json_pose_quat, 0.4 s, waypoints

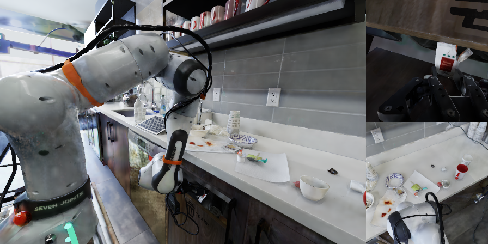R 546 13 -214, 86 -37 -36, 28 92 -28, 32. Camera 17 -424 289, 63 75 -21, 77 -64 3
{"arm": {"position": [0.546, 0.013, -0.214], "rotation": [0.529, 0.041, 0.825, -0.195], "gripper": 0.032}}

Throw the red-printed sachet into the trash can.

{"arm": {"position": [0.579, 0.029, -0.211], "rotation": [0.570, 0.039, 0.799, -0.188], "gripper": 0.053}}
